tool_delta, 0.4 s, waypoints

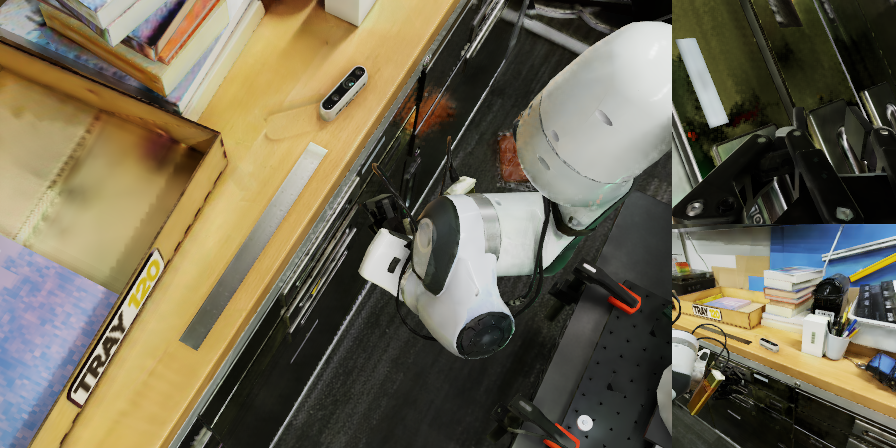R 56 1115 487, -31 64 70, 26 77 -59, 30. Camera 1300, 0 92 39, 100 0 0

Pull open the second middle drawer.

R482563511499477480500
